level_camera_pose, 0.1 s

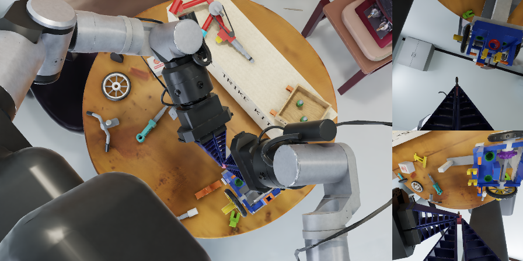R 68 1057 98, -39 91 13, 45 31 -84, 10. L 53 1072 106, 34 50 -80, 79 31 53, 5. Camera 1312, 0 99 16, 100 0 0
R517764274461591513545531416010 L513768277534550420579531553005

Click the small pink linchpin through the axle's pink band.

R517764274461591513545531416000 L513768277534549420579531553020
